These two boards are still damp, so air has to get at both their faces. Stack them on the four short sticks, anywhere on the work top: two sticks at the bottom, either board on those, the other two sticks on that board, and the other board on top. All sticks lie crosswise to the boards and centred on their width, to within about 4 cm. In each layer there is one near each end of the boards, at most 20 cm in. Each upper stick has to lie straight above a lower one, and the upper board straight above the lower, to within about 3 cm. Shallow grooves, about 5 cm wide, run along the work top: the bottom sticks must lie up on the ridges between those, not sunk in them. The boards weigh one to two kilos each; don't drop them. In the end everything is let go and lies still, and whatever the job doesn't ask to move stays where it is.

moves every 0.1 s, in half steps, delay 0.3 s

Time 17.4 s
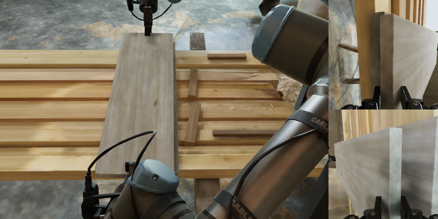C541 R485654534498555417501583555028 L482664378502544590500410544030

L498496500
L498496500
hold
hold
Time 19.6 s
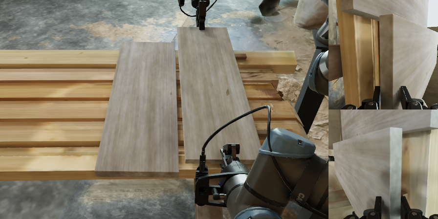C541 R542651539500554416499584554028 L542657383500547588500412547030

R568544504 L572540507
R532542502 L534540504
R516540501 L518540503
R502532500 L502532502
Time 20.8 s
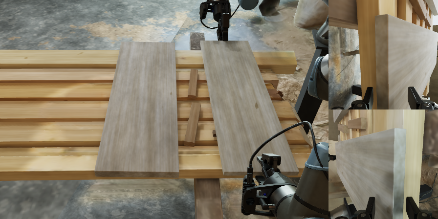C541 R564665540500552415498585552049 L565670385499548588500412548051

hold
hold
hold
hold
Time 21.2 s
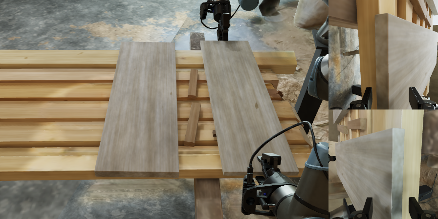C541 R564666540500552415499585552052 L565670385499548588500412548053

R500486524 L502484470
R499470550 L502466442
R482436529511482509493 L476428466487480489500
R467416486523466520493 L451404517473462476500
R450416429532450528493 L427408569460444465500
R448436408536446530500 L424432583458442465500
R443460392538442533500 L424458597456438463500
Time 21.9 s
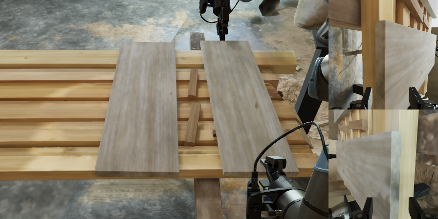C541 R563659545504555417494583555049 L564662379495552585494415552053

R445470392538442533500 L426466595456438463500
R443484392536444532500 L426480595456438463500
R443492390538444531500 L428486594456440463500
R443500390538442533500 L426496595456440463500
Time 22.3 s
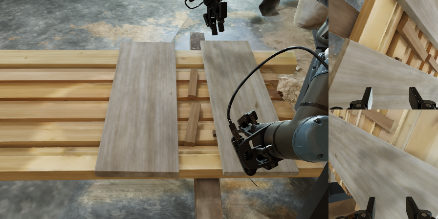C541 R554649529517574435459565564045 L550650394482575564455436562053

R443502392538442531500 L428502596458438463500
R443512392538442531500 L428522592458440465500
R441520392538442531500 L430536590460442465500
R445536396536444530500 L443542572466454472500
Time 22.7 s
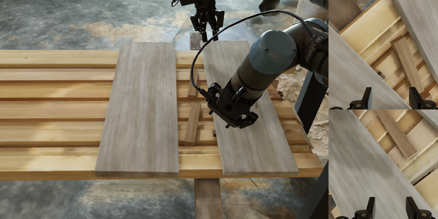C541 R543647510519590461427539556045 L537649411483593533421467552053

R446546400534446530500 L454536559473462478500
R457546419529458524500 L480522531487480489500
R466538434523468520500 L491508513494492496500
R482520465511484509500
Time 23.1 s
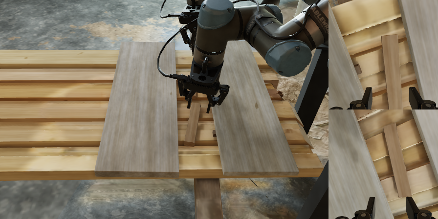C541 R533652491509599489406512531045 L525654426496600506404495526053

R493510484504492504500
hold
hold
hold
